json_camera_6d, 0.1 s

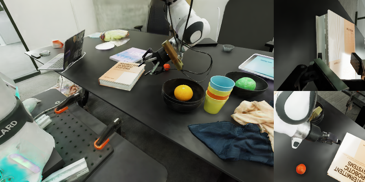R 33 -111 711, -79 51 33, -60 -76 -24, 56. Camera 405, -2 -81 -59
{"arm": {"position": [0.033, -0.111, 0.711], "rotation": [-0.131, 0.391, -0.911, -0.599, -0.763, -0.242], "gripper": 0.056}}

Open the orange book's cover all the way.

{"arm": {"position": [0.020, -0.112, 0.733], "rotation": [-0.110, 0.428, -0.897, -0.553, -0.776, -0.303], "gripper": 0.056}}
